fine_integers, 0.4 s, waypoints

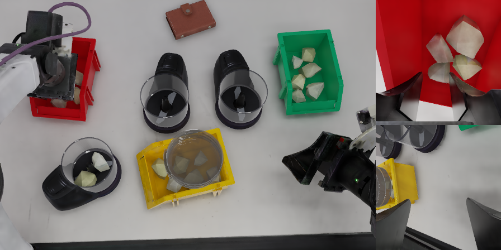R 218 -212 105, 70 44 -56, 6 -82 -56, 85. L 397 305 38, 36 16 -92, -3 -98 -18, 41. Camera -1 13 868, 36 0 -93, -1 -100 0
21768,-21223,10510,-23545,2296,-9907,8500,39653,30500,3774,-29164,890,-5399,4059

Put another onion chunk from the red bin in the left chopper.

21779,-21217,10529,-23539,2290,-9916,8500,39327,30517,2503,-29239,931,-4931,2754
